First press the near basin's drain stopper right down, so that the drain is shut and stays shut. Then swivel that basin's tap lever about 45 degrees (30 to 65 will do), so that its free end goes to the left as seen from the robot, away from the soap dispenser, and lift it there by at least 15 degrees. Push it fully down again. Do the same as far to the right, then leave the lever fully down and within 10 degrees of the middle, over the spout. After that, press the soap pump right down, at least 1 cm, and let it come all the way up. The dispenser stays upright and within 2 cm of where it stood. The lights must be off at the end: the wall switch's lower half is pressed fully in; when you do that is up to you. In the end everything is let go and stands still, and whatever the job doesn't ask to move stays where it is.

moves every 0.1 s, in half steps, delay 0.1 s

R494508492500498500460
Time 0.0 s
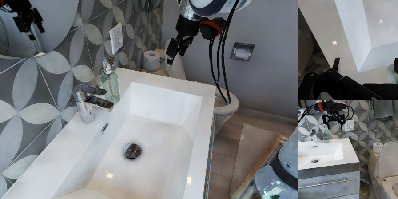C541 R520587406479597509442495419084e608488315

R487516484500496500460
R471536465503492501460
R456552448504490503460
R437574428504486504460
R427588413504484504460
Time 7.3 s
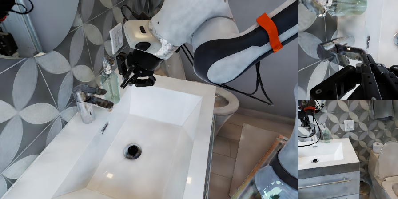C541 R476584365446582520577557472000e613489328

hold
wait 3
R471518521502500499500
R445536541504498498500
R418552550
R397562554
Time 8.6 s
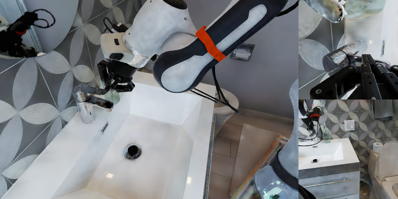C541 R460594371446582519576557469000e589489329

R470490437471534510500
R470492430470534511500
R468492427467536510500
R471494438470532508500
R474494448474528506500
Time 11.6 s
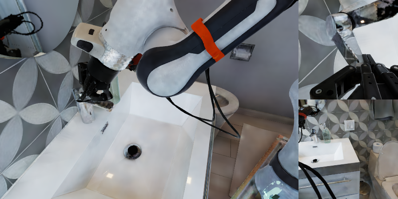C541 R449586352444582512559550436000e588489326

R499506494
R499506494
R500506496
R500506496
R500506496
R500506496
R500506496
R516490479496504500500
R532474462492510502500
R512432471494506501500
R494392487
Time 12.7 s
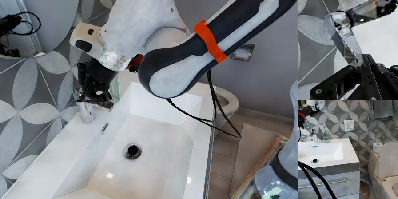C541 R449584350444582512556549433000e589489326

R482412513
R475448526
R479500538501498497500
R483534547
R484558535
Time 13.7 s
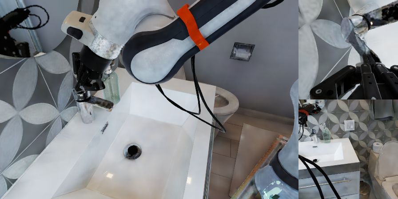C541 R445582358444582514556550434000e585490326

R516542465496498500500
R515546468
R514546470
R512544474
R512540479
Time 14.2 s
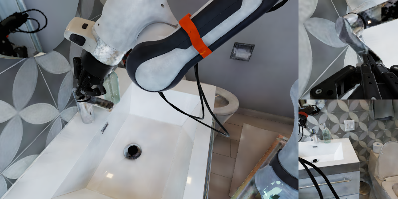C541 R445584356443581514556550434000e584490326

R511534481
R509530482
R509530482
R509530482
R508528485
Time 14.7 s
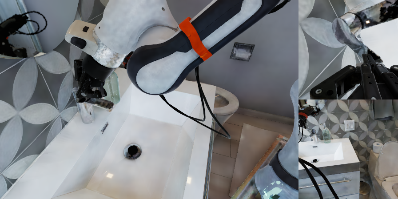C541 R446586355444582513556549434000e584490326

R507520487
R507512492
R508514494
R508514494
R508514494
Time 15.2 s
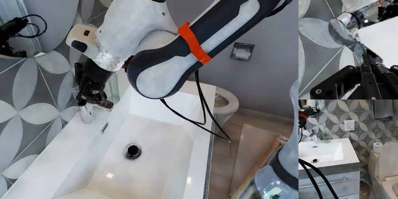C541 R445587354443581513555549433000e583490326

R508514494
R508514494
R508514494
R508514494
R508514494
R508514494
R503486487496500497500
R498458483493504499500
R489466452495500498500
R480476425499496498500
R475506419512470496500
R474538426524446495500
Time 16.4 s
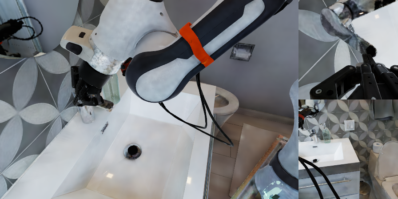C541 R444587345444582510557548433000e582490325

R477542467525454496500
R476530501518472500500
R479506517511488504500
R482484518507494505500
R484470517505496506500
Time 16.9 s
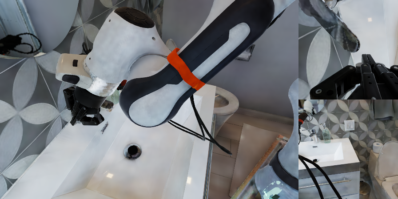C541 R443598340446584507570550449000e576492323

R483466515504496507500
R485466514504496507500
R485466514504496507500
R488470513503498505500
R493478508
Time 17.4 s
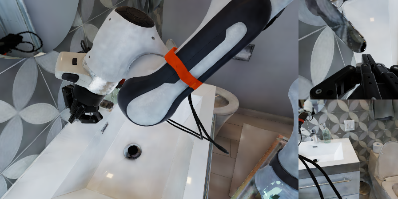C541 R441595341444582508569552450000e576492323

R499486503
R504494500
R506498499
R506502499
R506504499
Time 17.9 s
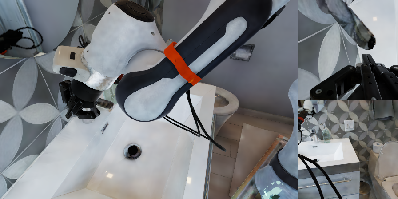C541 R440593342443581508569553451000e577492323

R505504497
R505504497
R505504497
R505502497
R504500498
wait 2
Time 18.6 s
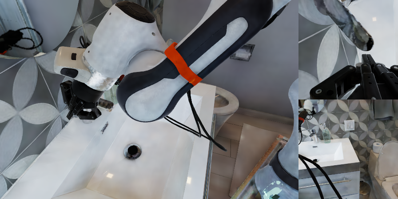C541 R441593342443582508569553451000e577492323

hold
hold
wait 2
R513502521510490497500
R526504543521480496500
R540502563529472495500
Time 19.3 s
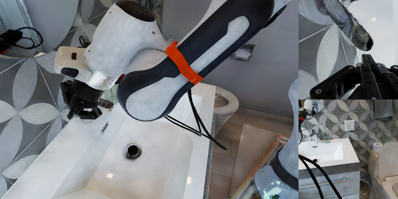C541 R442594343444582508571554455000e578491324

R548498574533468495500
R555496587537464493500
R558494598539462494500
R557496601540462491500
R553496597540462491500
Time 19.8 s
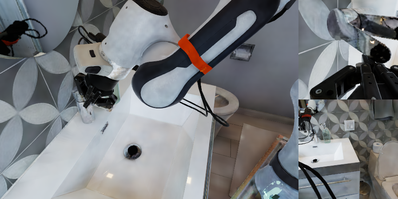C541 R451593358445583514581556483000e583490326

R546496587536464491500
R539496579534466492500
R530496563528470493500
R522496552524476495500
R514494533514484497500
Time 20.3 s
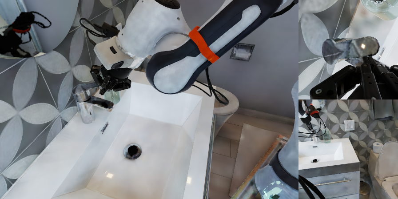C541 R458594371447583519585552511001e587490328

R511494517509492500500
R527494504505496502500
R545496495
R549502518504502503500
R546506542504506503500
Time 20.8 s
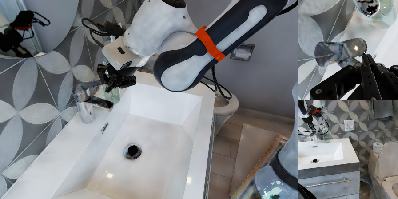C541 R464594373448583521586549516000e590489329

R515512562504506503500
R485520572506504504500
R456504547504502504500
R433488518
R430468499
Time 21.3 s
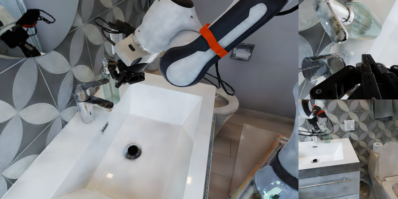C541 R466595382449583523586549514001e591489330

R440456492502500504500
R455454491
R460446487498500505500
R460448487499500507500
R464452487499500507500
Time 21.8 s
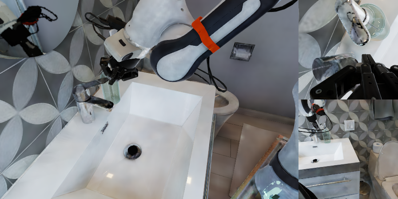C541 R462591381450584523587548515000e589489329

R467462488499500507500
R468468489499500507500
R468472489499502507500
R469472491499502507500
R470476490499502507500
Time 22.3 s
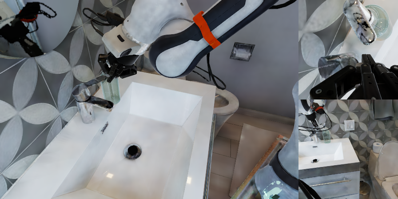C541 R461588380449583522586549515000e590489329

R478484491
R483494493
R487500496
R493504499
R497506504
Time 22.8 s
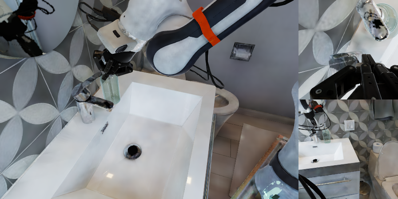C541 R459586379447582522585551515000e591489329

R498506505
R498506505
R498506505
R499504507
R499502507
R501502506
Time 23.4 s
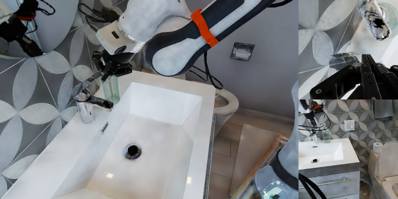C541 R458586379447582522585551515000e590489329

R502500504
hold
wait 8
R530486494
R559472488498502501500
R538428495
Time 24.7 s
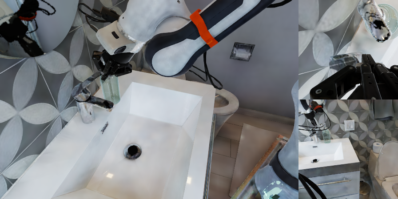C541 R458586379447582523585551515000e591489329

R513390503499502498500
R488414499
R472452494498500496500
R466506481496500496500
R461542471493500495500
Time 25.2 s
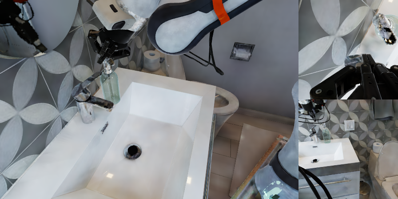C541 R457571380444580523583554514000e596489329

R467566474495498494500
R474576484497498495500
R498570501498502496500
R520558513498506496500
R530548516487522502500
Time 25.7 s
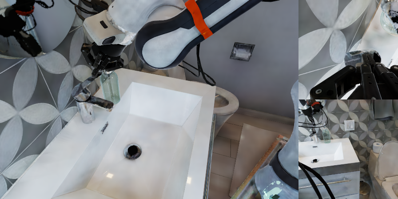C541 R452580377446581522584553513000e589489329

R539546516476538505500
R539552516471542505500
R538556512470540504500
R531552509470540504500
R528550506470542504500
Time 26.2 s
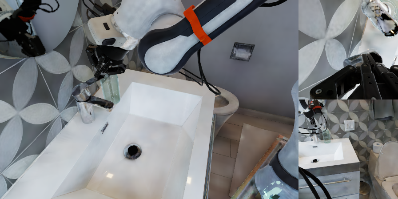C541 R454583379444580522580559488000e587490329

R524544504479530499500
R523540502487518497500
R522536500493508495500
R521536501495504494500
R521536498496504493500
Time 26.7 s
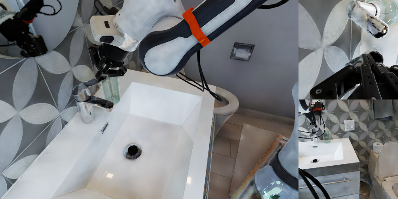C541 R454584379444580523576560475000e587490329

R521536498496504493500
R521536498496504493500
R520532499496502493500
R514524497
R510514497
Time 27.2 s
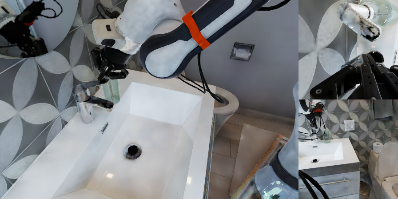C541 R455587379446581523577559474000e587490329

R510514497
R510514497
R510514497
R510514497
R510514497
R510514497
R510514497
R510514497
R510514497
R511514495
R512514492
R514514484
R519516475
R521516461496498497500
R521516449496496497500
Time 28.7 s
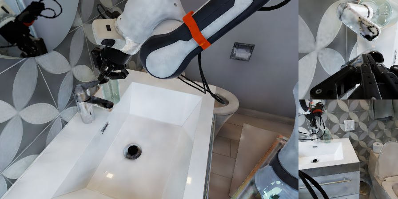C541 R456587379446581523576559473000e587490328

R518516437495496498500
R514516430495494498500
R510514430495494498500
R506514432495494498500
R503514438494496496500
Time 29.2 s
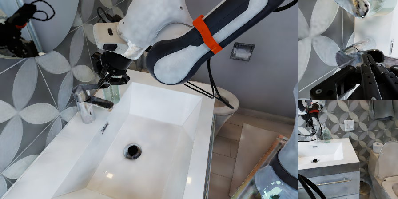C541 R457587370444581519576559473000e590489327

R499514445496496496500
R499514453496496497500
R499514462
R502510472
R503506479
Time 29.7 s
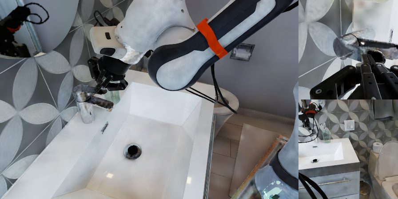C541 R456587364444581517576559473000e591489327

R505486484
R506468486
R504448489
R501430493499498494500
R486414507499498494500
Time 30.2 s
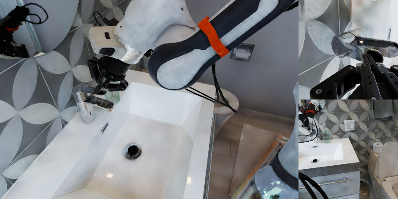C541 R456587364445582517577557472000e591489327

R470402520500498491500
R455402531498498487500
R445408539497498486500
R444424535498496487500
R444440530499496489500
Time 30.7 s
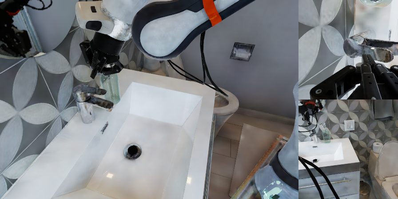C541 R453574369454587516582549470000e591489327

R455458518501496493500
R464466509
R474470502
R479470499
R484468499499494503500
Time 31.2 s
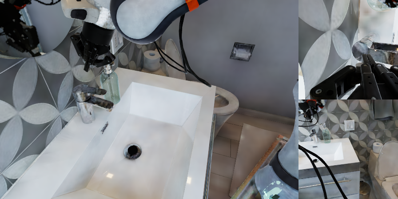C541 R450573371457589516583546470000e586490327

R486466498499494503500
R487470497
R492480497
R498490496
hold
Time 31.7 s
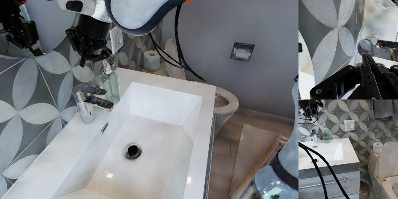C541 R447569371456588515584547472000e586490327

R504502500
R504502500
R503502501
R504502498
R504502498
R504502498
R504502498
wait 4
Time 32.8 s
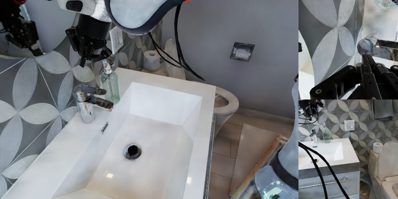C541 R448569371456589515584546472000e586490327

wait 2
R506498517501504502500
R511500535501506502500
R521500572501514502500
R530502604501520502500
R533504624501522502500
R534504631501524502500
R524506611501520502500
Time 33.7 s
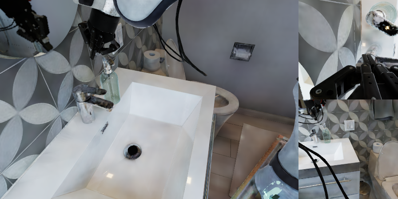C541 R453570385458589518581546464000e587490329

R512508590503516501500
R496518558503510501500
R484528535503504501500
R479534521
R482538518
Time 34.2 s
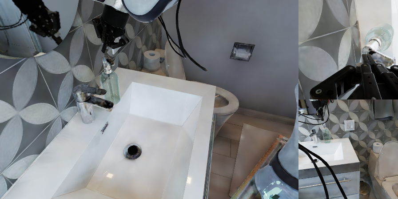C541 R458572397459589521578546457000e587490330

R487538518
R492536515
R494532514
R497536513
R498536510
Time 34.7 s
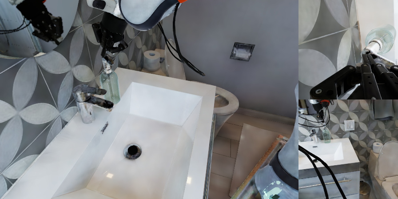C541 R457575397458588521577547457000e584490330

R498536510
R498532510
R498530510
R498530510
R498530510
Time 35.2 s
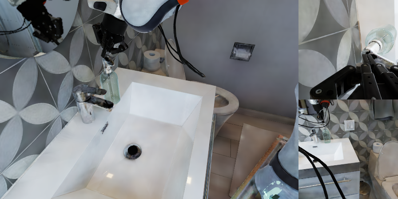C541 R457576397458588521577547457000e584490330

R498530510
R498524510
R497514508
R501514506
R500514504
